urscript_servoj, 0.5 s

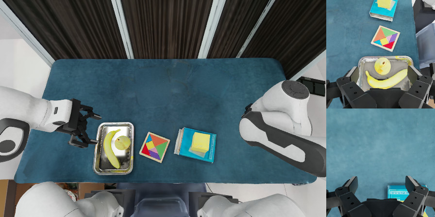R joints 30 -20 -51 -160 -27 145 57, 351 -357 140, 0 1 -100, -98 18 0, 85. L joints -40 -79 67 -165 36 110 20, 288 241 248, 4 -53 -85, -100 -7 0, 85. Camera 104 -12 877, 40 1 -92, 3 -100 0
servoj([0.5157, -0.3468, -0.8951, -2.8003, -0.4639, 2.5249, 1.0025]) # right
rq_move(1) # right
servoj([-0.7018, -1.3832, 1.1728, -2.8793, 0.6360, 1.9130, 0.3558]) # left
rq_move(0) # left

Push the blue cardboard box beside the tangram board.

servoj([0.5194, -0.3361, -0.9016, -2.7930, -0.4669, 2.5239, 0.9958]) # right
